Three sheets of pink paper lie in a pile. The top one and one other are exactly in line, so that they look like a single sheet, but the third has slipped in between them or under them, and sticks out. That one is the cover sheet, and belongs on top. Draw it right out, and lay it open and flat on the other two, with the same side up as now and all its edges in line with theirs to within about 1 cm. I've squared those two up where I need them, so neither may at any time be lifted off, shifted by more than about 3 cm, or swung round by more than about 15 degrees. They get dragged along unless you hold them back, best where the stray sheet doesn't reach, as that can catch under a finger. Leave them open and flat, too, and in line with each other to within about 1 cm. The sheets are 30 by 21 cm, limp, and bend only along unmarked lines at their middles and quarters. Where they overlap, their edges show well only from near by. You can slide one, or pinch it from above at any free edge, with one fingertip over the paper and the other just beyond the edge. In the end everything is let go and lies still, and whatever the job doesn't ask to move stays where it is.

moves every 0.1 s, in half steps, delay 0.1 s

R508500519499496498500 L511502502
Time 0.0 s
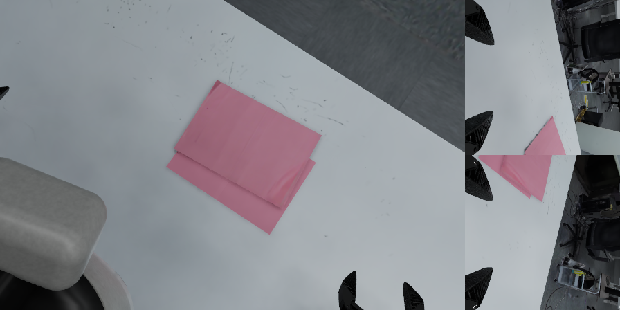C574 R573758262518558579598500478093e486752200 L380758367571556544553500415093e344741258

R517500537498492497500 L522506504498498501500
R538498581496480491495e571482493 L552510507498498501495
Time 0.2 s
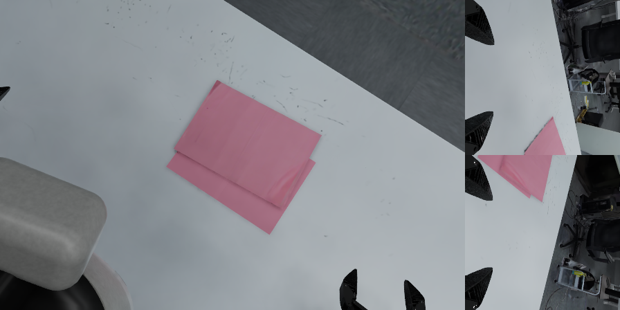C574 R574758264517559579598499480093e489751200 L381758367570556544553499415093e344741258

R553498615495472486495e600470499 L577514511498498501495e491498514
R539506630493464483492 L589514510497498502492e486498522
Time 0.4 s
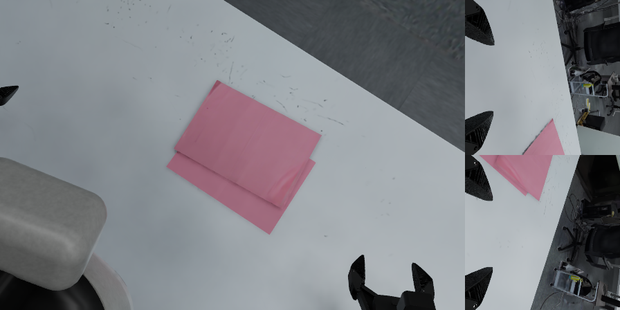C574 R577758270515559580599497484092e493750199 L384759368569557545555499416092e345742259

R524510636493462483494 L585518505496498505494
R501512600492458481492 L587516509497498502493
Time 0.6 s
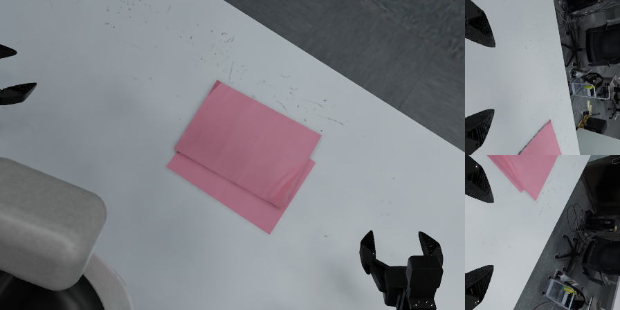C574 R583759286507561579599488501086e505746202 L394762370567559546557499418087e343742262

R483510562490456480494 L590514509498500501495
R473516534488456479492 L590514509498500501493e511514549
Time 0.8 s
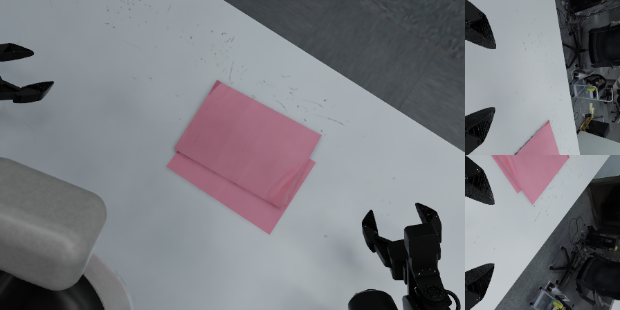C574 R582760296499563578597481517082e512744205 L402764371565560546559499419083e345744265

R466516532489454478494e544468486 L589514507497498502495e514516554
R460516526489454478492e540468484 L587514509497498502493
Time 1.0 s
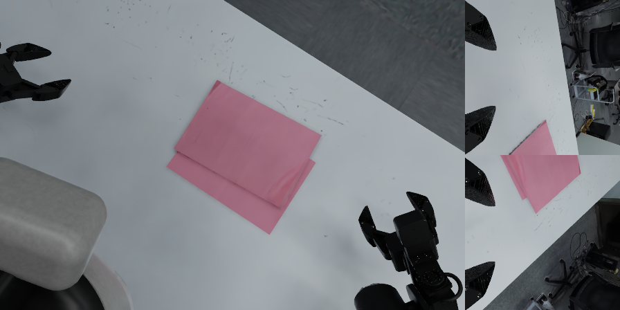C574 R578761299491566575591474533078e516741204 L410766373564561547560499420079e346746270

R455520520489454478494 L590512509498500501495
R446520521489454478491 L589514510497498502493
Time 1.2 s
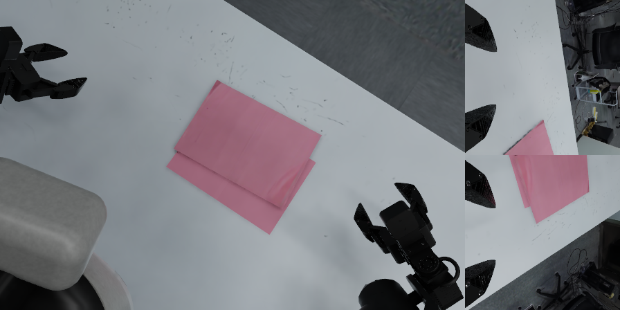C574 R576762301486569571584470545075e519738203 L416767374562562547561499421077e348747274

R445522520489454478494 L586516510497498502494
R444520518489454478491 L590514509498498501492
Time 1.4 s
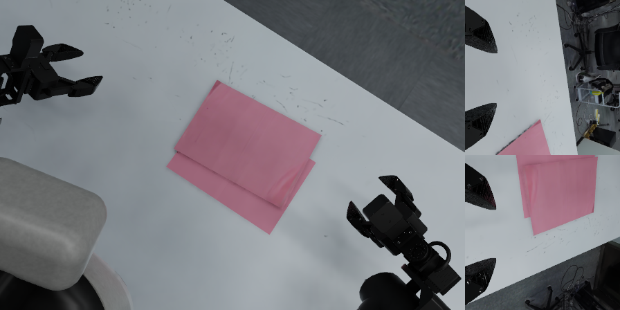C574 R570764303480572566572465560070e522736203 L424769375560564548563499422073e353749280

R446522517489456478494e534470503 L587518509497498502495
R448522513489454478492e535466504 L589516507496498501493
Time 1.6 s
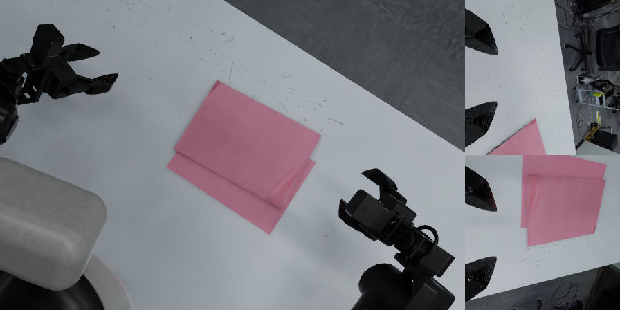C574 R562767306474577558554462575065e525734204 L435771377559565548564499423068e360752285

R449524507489454478494 L587516511497498502495
R450526506489454478491 L587518509497498502493
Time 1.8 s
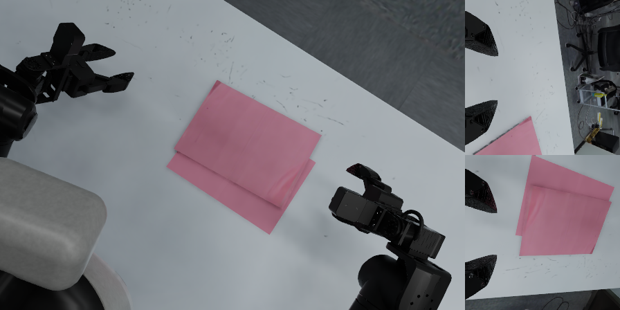C574 R558768307472581552542461582062e528731204 L441772378558566548565499424065e366753288

R452528502489454478494 L586518507497496502495
R456530497489454478492e526472516 L587522504496496501492
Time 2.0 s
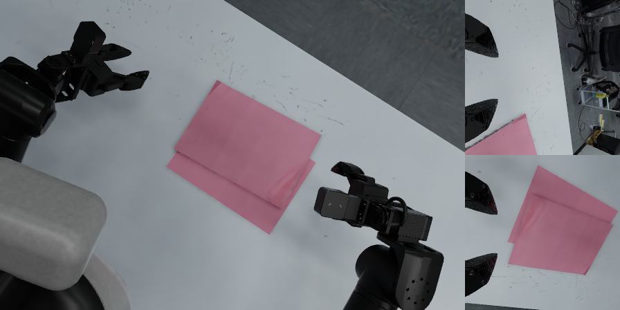C574 R553771307471585544524461589057e530730207 L449774379556567549566499425061e373754291

R458534493489454478495e526470516 L587524501496498501494e566498517
R461538486488454477493 L583528499495494503492e569494514
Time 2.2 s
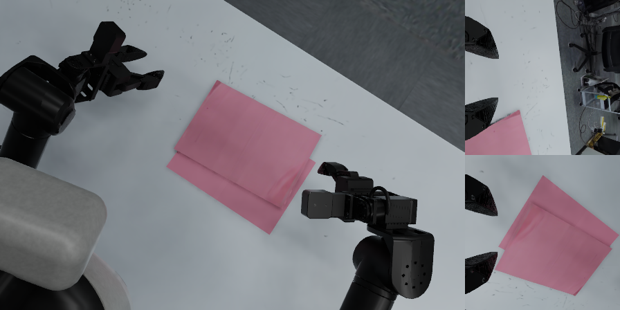C574 R547775307471589535500464593052e532727209 L459777380554568549568498427056e382754293

R458540483488454477495 L578528498495492506495
R460540479491454477494 L582532491492492506493
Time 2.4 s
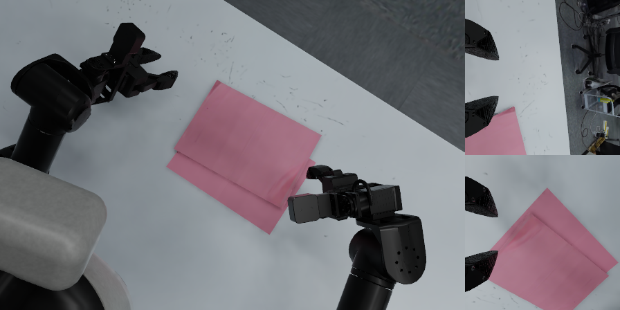C574 R542779305474593526481469593048e534725211 L467780380551570550571499429052e389753294

R461544476492454479500e513484511 L581534489490490507495
R463546472490454480494e514482509 L568538495491488509493
